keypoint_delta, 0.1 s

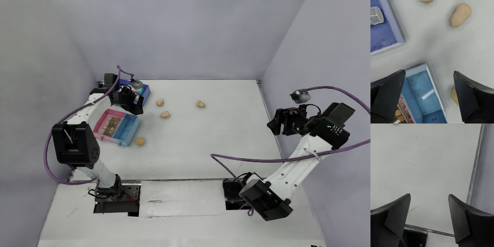R 383 556 346, -18 57 80, 97 -1 22, 61. L -252 710 526, 43 77 48, 80 -8 -59, 76. Camera 855, 1 86 52, 100 -2 0

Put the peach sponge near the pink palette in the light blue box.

R500500500495500499504500501 L535518522524480486531489507
